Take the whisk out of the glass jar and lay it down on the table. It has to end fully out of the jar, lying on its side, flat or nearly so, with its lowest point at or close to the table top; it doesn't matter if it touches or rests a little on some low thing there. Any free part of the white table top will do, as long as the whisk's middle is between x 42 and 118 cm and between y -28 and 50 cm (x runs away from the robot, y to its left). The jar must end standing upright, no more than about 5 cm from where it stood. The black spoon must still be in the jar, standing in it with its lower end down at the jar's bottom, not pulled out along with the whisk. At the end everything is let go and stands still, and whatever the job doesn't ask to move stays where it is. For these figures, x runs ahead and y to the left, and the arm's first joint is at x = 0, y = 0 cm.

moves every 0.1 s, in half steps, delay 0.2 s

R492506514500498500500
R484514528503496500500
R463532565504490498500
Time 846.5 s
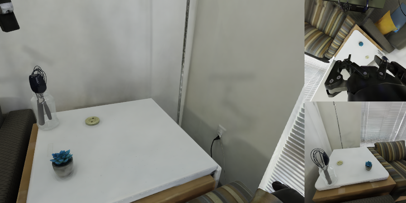C526 R437511329503598520413493548088e372432215

R446546597507484498500
R430560622510482497500
R424568636511480498500
R425570639511480498500
R426568640511478498500
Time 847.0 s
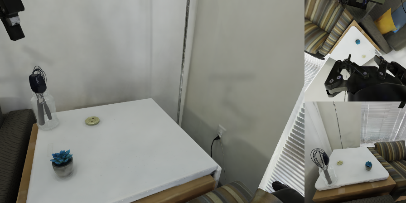C526 R428518344503597524408493539088e375431223

R428564644511478498500
R429560650511476498500
R431558654513474500500
R431558656513472500500
R431560656514470498500
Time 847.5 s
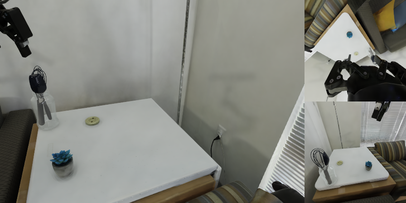C526 R411532371502595532403494523088e382431242

R433560658514468498500
R432562659515466496500
R433560660515466496500
R434560663516464495500
R434558663518462493500
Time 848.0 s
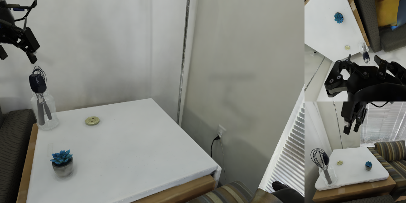C526 R399543394497592539400495505088e386437262

R444552650518462493500
R452546637518466493500
R468532609514472495500
R479520584511478496500
R489508557508486496500
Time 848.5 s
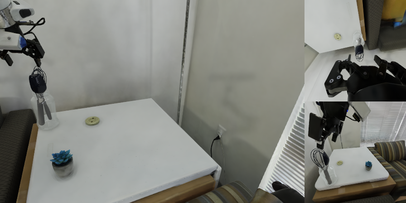C526 R387553416491588546401498484088e390447280

R497498538505492496500
R502494524504494498500
R502494517504496498500
R500496513
R500496513
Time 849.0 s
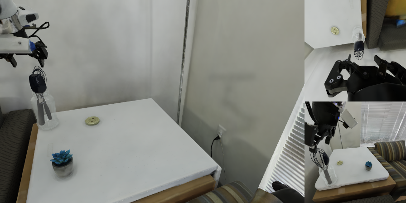C526 R386554422489587548402499480088e391452285

R500498510
R501500508
R502500504
hold
hold
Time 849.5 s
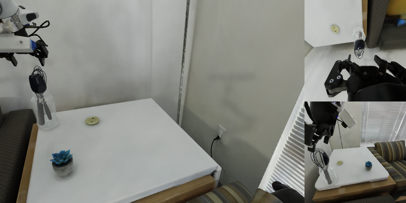C526 R386554423489587549402500478088e391452286

hold
hold
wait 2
R504512505500496500500
R508524513500492500500
R505546526500488500500
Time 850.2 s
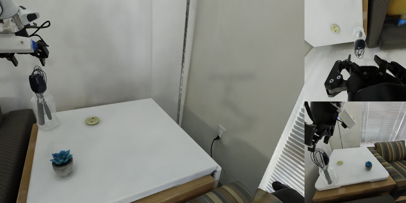C526 R386554424489586549403500478088e392453287

R502564537500488500500
R496572542499490502500
R492570544
R491558541
R491544538
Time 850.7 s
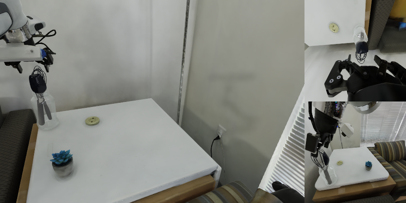C526 R386564427486587547404500471088e394459291

R491530528
R490518523
R490512517
R490508513
R493506510
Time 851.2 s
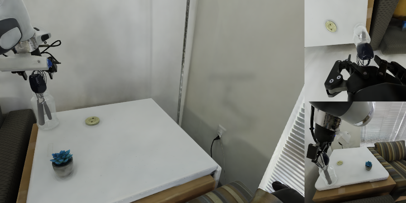C526 R386570432485587548404499471088e395465296

R495504506
R496504505
R495504504
R495504504500500497460
R495504504500500497460
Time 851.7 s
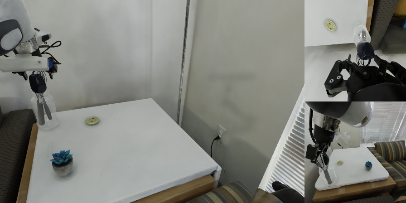C526 R386570432485586548404499471088e395466297

R499502502500502497460
R502502501501502498460
R503500500500502500460
R503500500500502500460
R503500500499502502460
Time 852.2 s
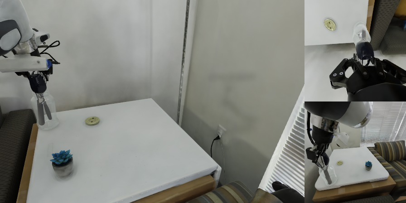C526 R385570433486587548405501470054e394467297

R503500500499502502460
R503500500499502502460
hold
hold
hold
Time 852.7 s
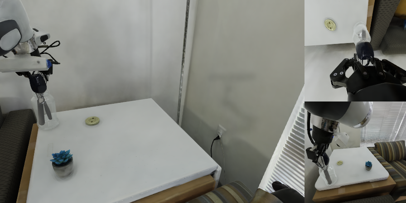C526 R385570433486587548404500471054e394467297

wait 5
R501494498
R501490498
R500474500
R499458502
R498434503
R496414499
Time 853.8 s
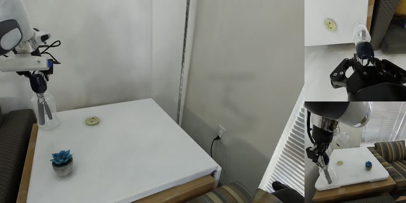C526 R385569434486587548404500471054e394466297

R497392498
R499376494
R503368492
R506366492
R507368490
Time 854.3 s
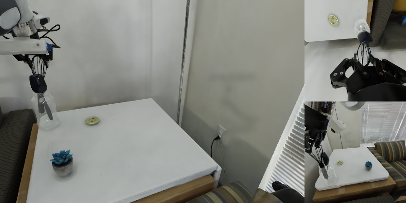C526 R386552436486586548404500471054e393462294

R506370492
R504378495
R501386498
R497412500
R494436501
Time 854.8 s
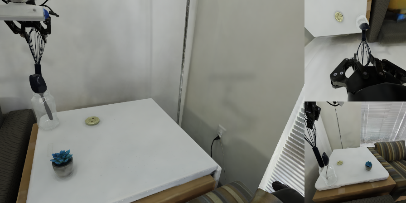C526 R389529437486586548404500471054e392456289

R494466498
R492484497
R492494494
R492496494
R491494496
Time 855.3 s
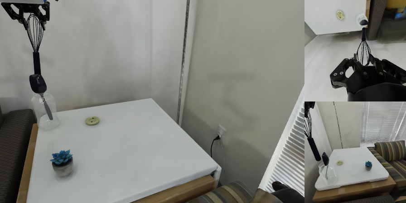C526 R389521438486587548404500471054e392455288

R491494496
R492494497
R492494497
R495496496
R496496495
R498498496
